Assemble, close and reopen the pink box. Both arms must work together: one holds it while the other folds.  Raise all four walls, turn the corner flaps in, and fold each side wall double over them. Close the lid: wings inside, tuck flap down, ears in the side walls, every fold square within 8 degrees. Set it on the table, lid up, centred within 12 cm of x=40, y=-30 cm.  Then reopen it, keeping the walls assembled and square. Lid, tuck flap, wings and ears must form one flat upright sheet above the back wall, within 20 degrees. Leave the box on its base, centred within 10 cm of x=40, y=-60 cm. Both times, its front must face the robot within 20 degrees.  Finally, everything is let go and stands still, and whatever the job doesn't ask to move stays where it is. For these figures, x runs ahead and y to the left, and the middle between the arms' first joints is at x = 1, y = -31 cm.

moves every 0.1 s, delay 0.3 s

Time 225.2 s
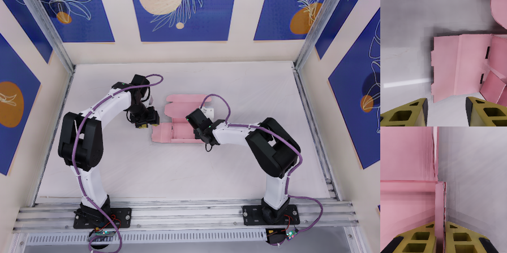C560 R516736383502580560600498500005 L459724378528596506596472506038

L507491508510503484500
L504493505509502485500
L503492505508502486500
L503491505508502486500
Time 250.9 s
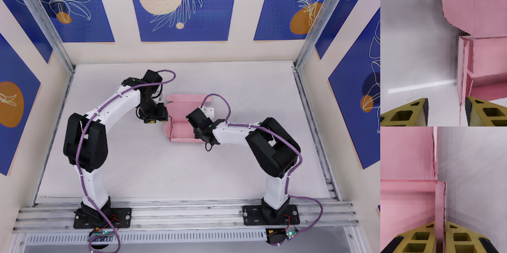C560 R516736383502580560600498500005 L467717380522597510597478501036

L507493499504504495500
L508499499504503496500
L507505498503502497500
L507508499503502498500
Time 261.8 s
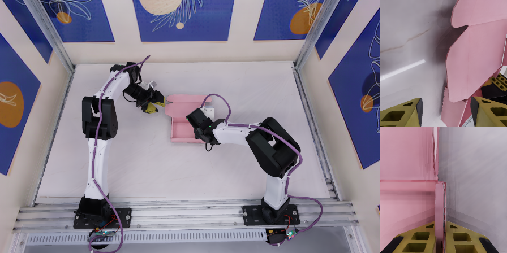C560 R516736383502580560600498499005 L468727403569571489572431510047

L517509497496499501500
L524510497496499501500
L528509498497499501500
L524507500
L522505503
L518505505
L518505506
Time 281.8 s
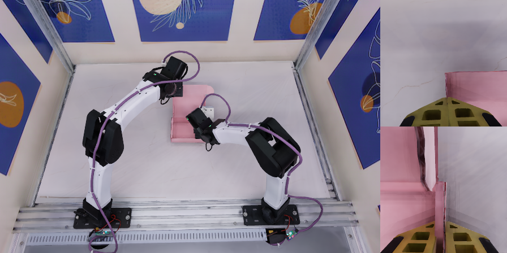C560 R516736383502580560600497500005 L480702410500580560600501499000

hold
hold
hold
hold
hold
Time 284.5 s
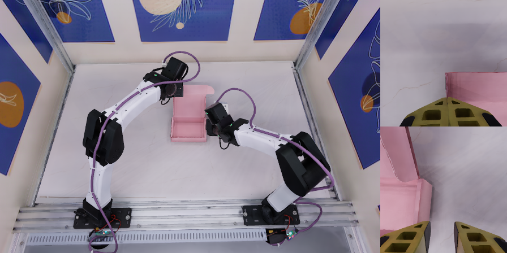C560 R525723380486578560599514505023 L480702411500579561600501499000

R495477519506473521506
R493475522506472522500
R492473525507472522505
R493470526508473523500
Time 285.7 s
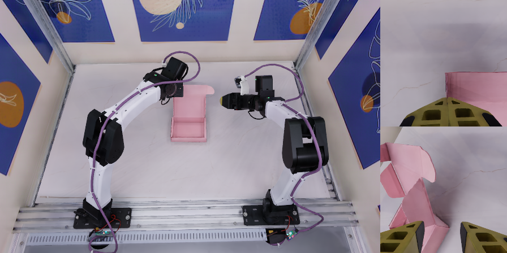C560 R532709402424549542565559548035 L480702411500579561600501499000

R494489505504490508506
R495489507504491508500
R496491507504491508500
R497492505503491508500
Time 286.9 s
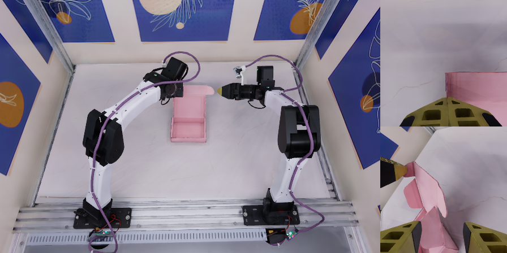C560 R529704409411534531546567558041 L480703411500579561600501499000

R500498500
hold
hold
hold
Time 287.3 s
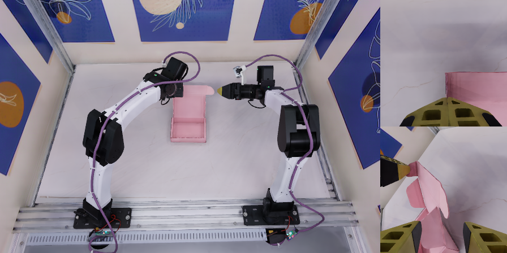C560 R529703409410532529543567560041 L480703411500579561600501499000

hold
hold
R496503503499499502500
R493506506498497504500
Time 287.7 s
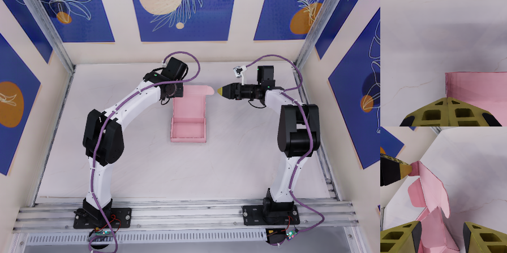C560 R529703409409531529542567561041 L480703411500579561600501499000

R487507507498497504500
R483506505497498503500
R484502502
R482499501
R484500502
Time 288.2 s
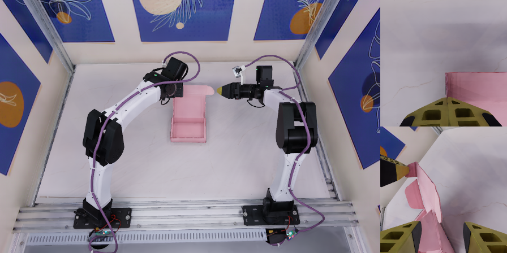C560 R528705411408529527540568561041 L480703411500579561600501499000

R486502503
R487504503
R488504503
R491503502
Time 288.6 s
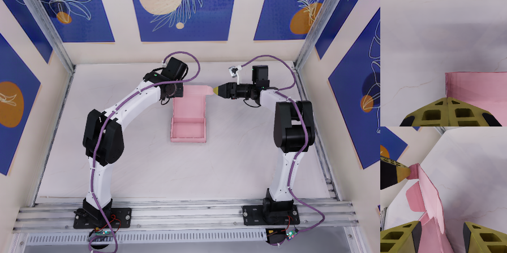C560 R524705412407528526538568562041 L480703411500579561600501499000

R493503502498502499500
R495502502498502499491
R495501501498502499491
R494501500498502498482
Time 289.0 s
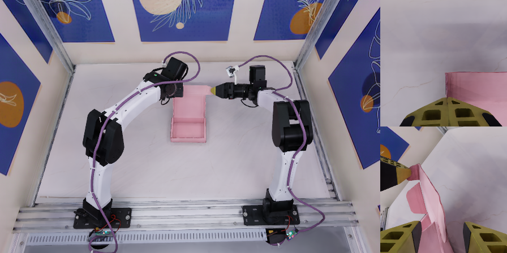C560 R522706412407527525536569563041 L480703411500579561600501499000

R494500499498502498482
R494500499498502498483
R495500500498503498489
R496500500497503498494
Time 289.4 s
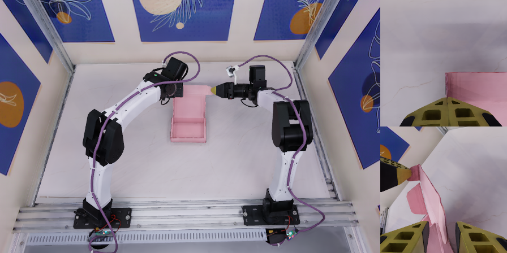C560 R522706412407527525536569563022 L480703411500579561600501499000

R497500500498503498500
R497500499498502499500
R499499499
R500498499
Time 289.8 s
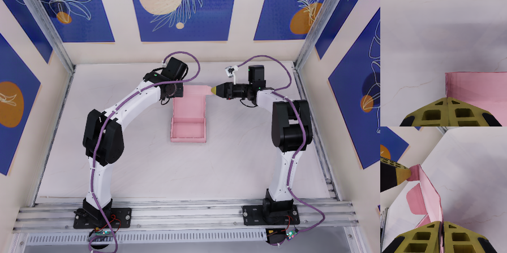C560 R521706412407527525537569562004 L480703411500579561600501499000

R501498499
R500497498
R500497498
R500498498
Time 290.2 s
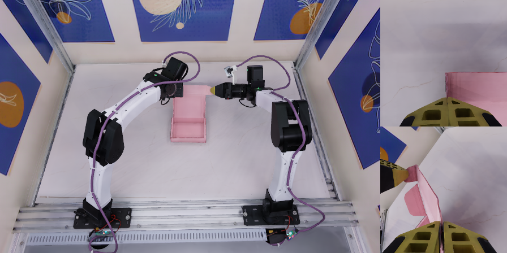C560 R520707412408529526538570560003 L480703411500579561600501499000

R500498498
R500499498
hold
hold
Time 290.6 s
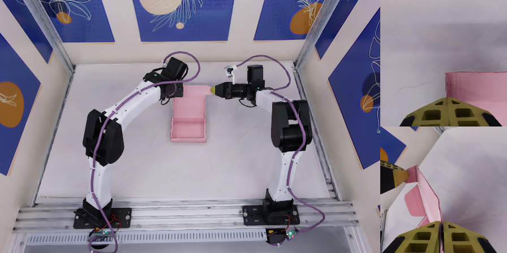C560 R520706412408529526539570560003 L480703411500579561600501499000

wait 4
R500500499500500500496
hold
hold
hold
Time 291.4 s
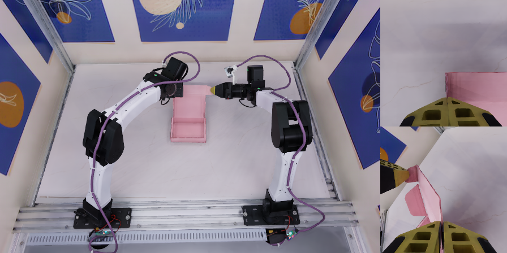C560 R520706412408529526539570560002 L480703411500579561600501499000

hold
R500500501499503497507
R499500501499506494500
R499499501498509492500
R499498501497510490500
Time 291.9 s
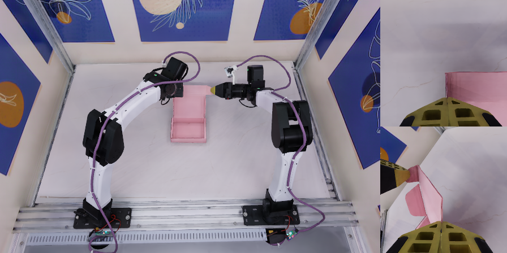C560 R520706412408529526539570560000 L480703411500579561600501499000

R500499501497514486500
R500500500497517482500 L501501500
R500501500497519479500 L502503500
R500502500497520478500 L502503500
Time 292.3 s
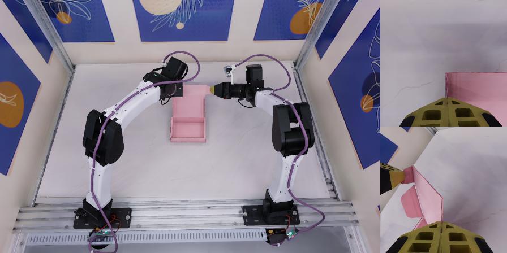C560 R520705412412535532548566558000 L479702411499579561600501500000

R501504501497521478500 L503503500
R502505500497521477500 L504503499
R502504500497521477500 L504503499
R502504500496521477500 L503503500
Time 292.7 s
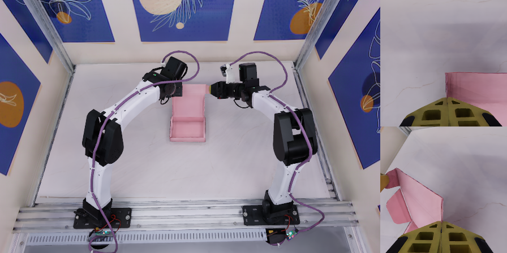C560 R518703411427551546568555548000 L479702411499579562600501500000

R502502501497521476500 L503502501
R503501500497521476500 L503501501
R503501500497521476500 L503501501
R503502501498521476500 L503501501
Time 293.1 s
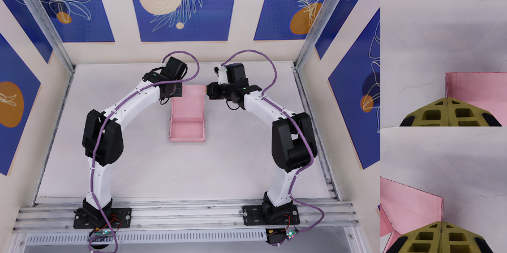C560 R517704411450564558586538533000 L479702411498579561600502500000

R502505503498521476500 L503501501
R502509505498522476500 L503501501
R503509505498516482500 L503501501
R504508504498511488500 L503501501
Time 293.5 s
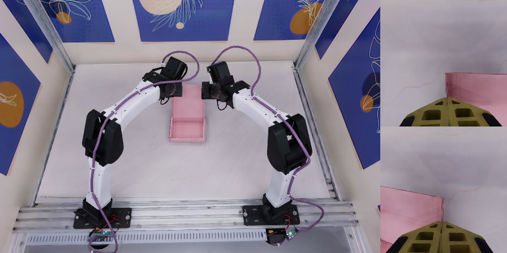C560 R516702410476573564597518516000 L479702411498579561600501501000

R505507503499506493500 L502501501
R504507504499504495500 L502501501
R503508505499503496500
R502508505499503496500
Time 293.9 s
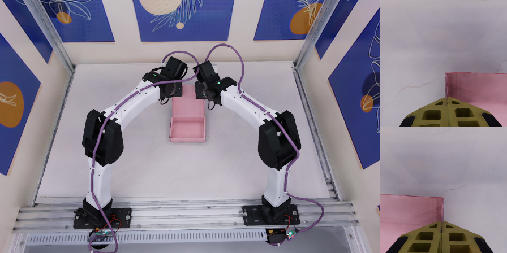C560 R516702410495575565600504503000 L479702411499579561600501500000

R501507504499502497500
R501504502
hold
L499501501
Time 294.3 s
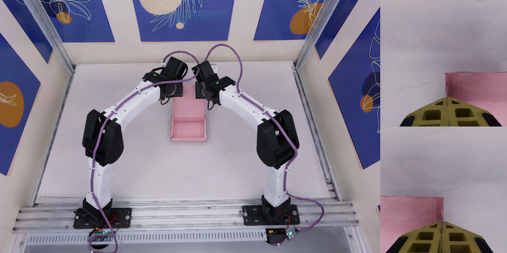C560 R516703411499576565600501501000 L480702411500579561600500500000

L499501501
L499501501
L498501500
hold
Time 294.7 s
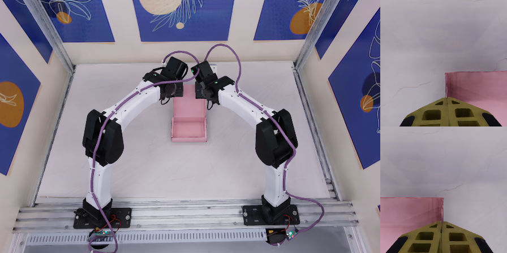C560 R517703411500576565600500500000 L480702411500579561600500499000

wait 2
R499501500499500500524
R499501500499500500524
R500501499499500500514
hold
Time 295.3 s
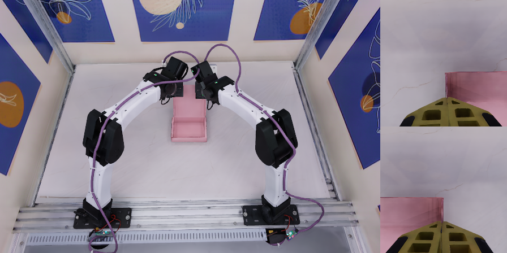C560 R517704411500576565600500499005 L480702411500579561600500499000

hold
hold
R502485487
R503471475
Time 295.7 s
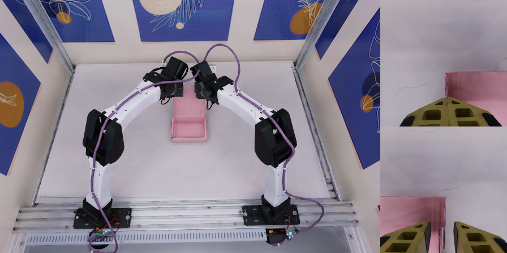C560 R516704411501576565600499500023 L480702411500579561600500499000

R502470476
R503470483503501502500
R505477492504502502500
R507485497503503501500
R506488497502503501500
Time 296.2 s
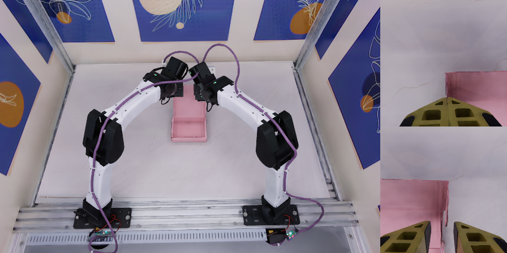C560 R516702406500578562600498502023 L480702411500579561600500499000

R506488498503502501500
R505487498503502501500
R504489499503502501500
R503496499
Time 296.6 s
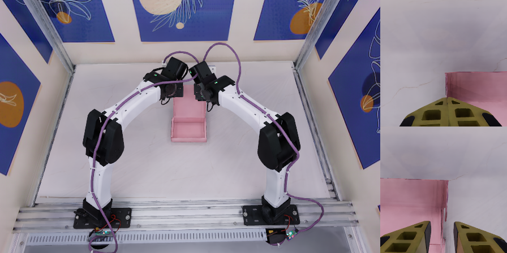C560 R516700405500578563600499501023 L480703411500579561600500499000

R502503500
R501506500
R500506500
R500505500
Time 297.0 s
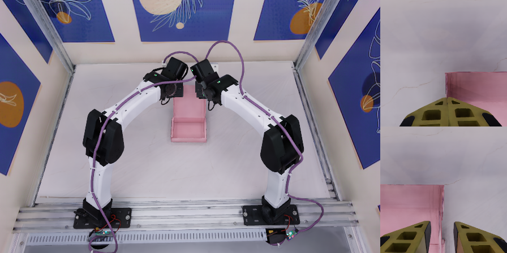C560 R517695405500576565600500499023 L480703411500579561600500499000

R500504500
R500504500
R499503501
R499501502
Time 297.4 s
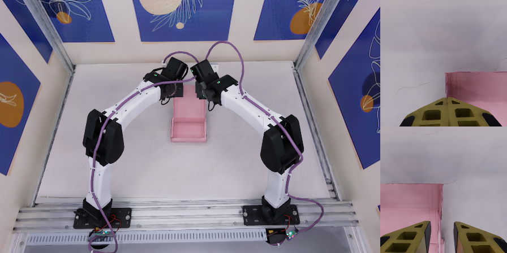C560 R517696405501576565600500499023 L480703411500579561600500499000

R499500502
R499500502
R499500502
R499500502
hold
R499500502
R499500502
hold
R506506490496498506496
R513511478492496513500
R512510477492495513500
R513502474492495518494
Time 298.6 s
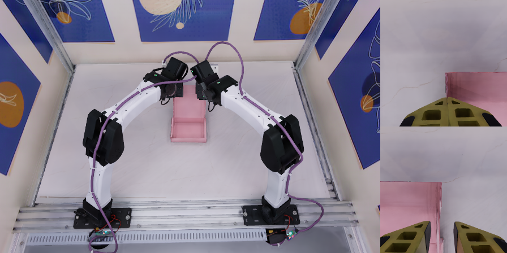C560 R517697404501576565600500499023 L480703411500579561600501499000

R509498472492493522495
R504499474493494519500
R497504474492493520494
R487508473491492523495
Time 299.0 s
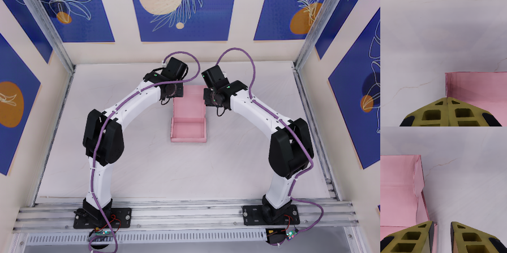C560 R524703397493582556600509500016 L480703411500579561600501499000

R484515466488491526495
R485514465487491528500
R484511467487492529495
R482509466488491529495
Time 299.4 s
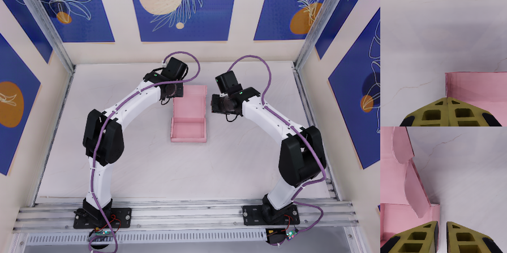C560 R527708389478585547597524502009 L480703411500579561600501499000

R474512470489491529500
R467515473490491528500
R470507482493493522500
R471507486494494520507
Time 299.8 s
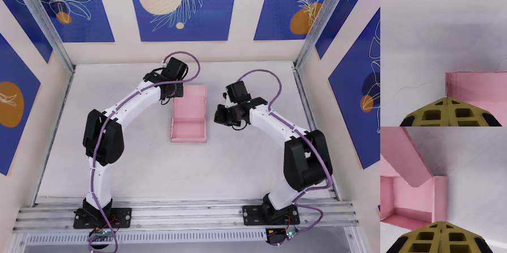C560 R526716380458585533590545500000 L480703411500579561600501499000

R473510488494494518500
R475516485492494517500
R479514485492495514500
R483509489495495511500
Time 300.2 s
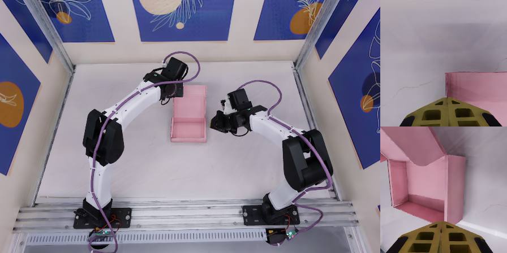C560 R520720375443578526580560499000 L480703411500579561600501499000

R486507491497496509500
R488509491498496507500
R490511490497496506500
R491509491497496505500
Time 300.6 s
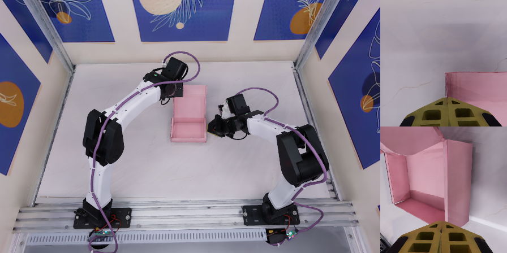C560 R517725373436574521575566497000 L480703411500579561600501499000

R491509491498496505500
R492509490498496505500
R492510489497496505500
R492507490497495505500
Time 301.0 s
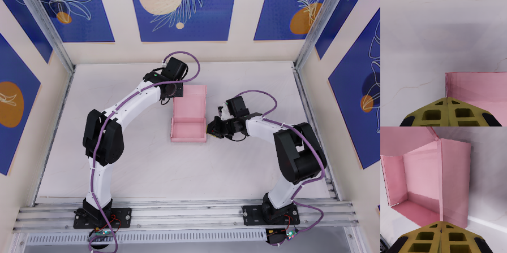C560 R516728374435573521574567497000 L480703411500579561600501499000

R493507489496496504500
R494507488496496503500
R495508488495496503500 L502501500
R494507488496496503500 L502501500
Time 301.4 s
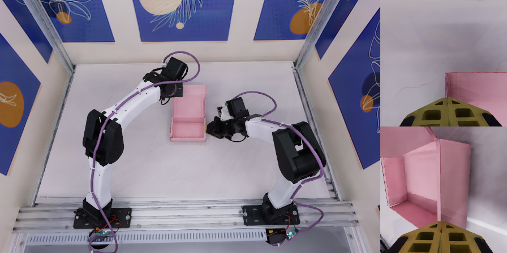C560 R516729374434572522573568498000 L479702411499579561600501500000

R495507488495496503500 L502501500
R495507488496497502500 L502501500
R497507488496497502500 L503501500
R498507489496498501500 L503501500
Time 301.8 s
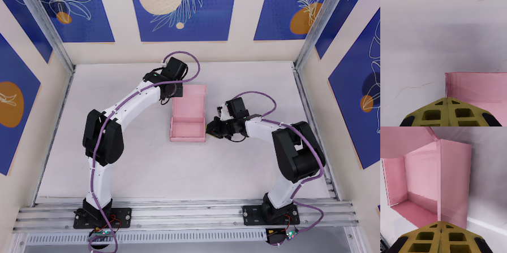C560 R515729374433571522572569499000 L479702411499579561600502500000

R499507490496498500500 L503501500
R500507491496499499500 L502501501
R501507492496499498500 L503501501
R501507493496499498500 L503500501
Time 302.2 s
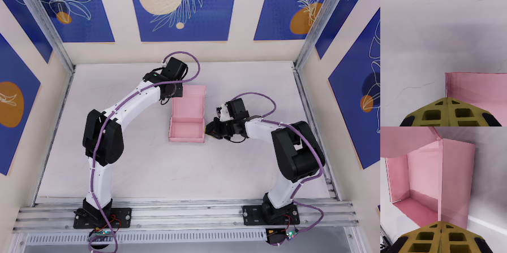C560 R514729373430569521570571500000 L479702411498579561600503499000

R501507493496500498500 L503500501
R501506494497500498500 L502500501
R501506494497500498500 L502500501
R501506494497500498500 L502500501
R501506494497500498500 L503500501
R501506495497500498500 L503500501
R501506495497500498500 L502500501
R501506495497500498500 L502500501
R501506495497500498500 L502500501
R501505495497500498500 L502500501
R501505495497500498500 L502500501
R501506495497500498500 L502500501500500500524
R501506495497500498500 L502500501500500500524
R502506495497500498500 L499501501501500502516
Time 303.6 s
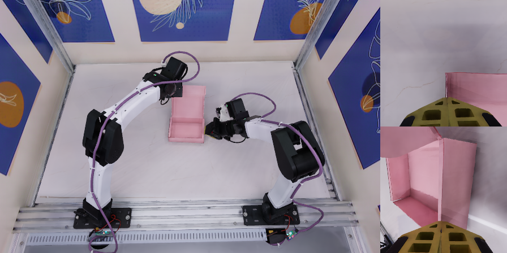C560 R514729373430568520570572500000 L479702411499579561600502500000

R503505496498501497500 L495504501500500505500
R504505497498501497500 L495505500500500505500
R504505497498501497500 L495505500500500505500
R504504498498501497500 L495490488500500505500
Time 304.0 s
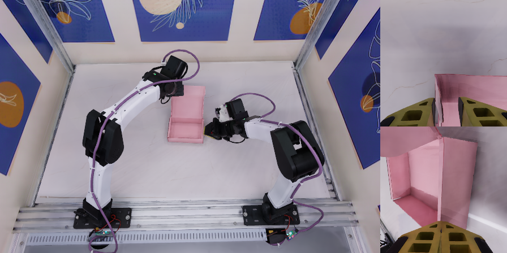C560 R513729372429568519569572500000 L481701411503579561600497500024

R503493509504502499500 L495475477500500505500
R501484518508502502500 L495476477500500504500
R500483518509502502500 L494475482
R498483517508501503500 L491476490
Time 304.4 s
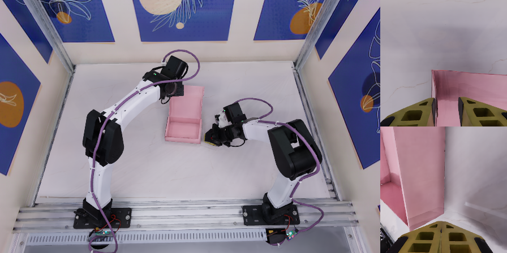C560 R514735366432573511573569494000 L481701410502580561600498500024

R497483516508501503500 L489481494
R497483515508501503500 L490484494
R497486513507500503500 L491484495
R498491508504500502500 L492485496
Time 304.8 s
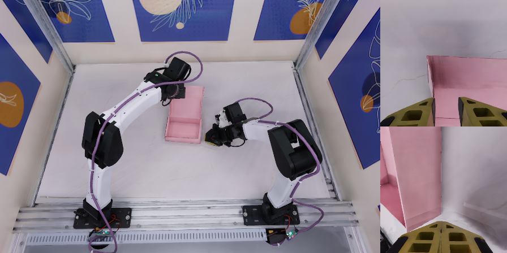C560 R515735367433573512573568494000 L482699406501580560600500498024

R499497504 L494490497
L496497499
L499502500
L500503500
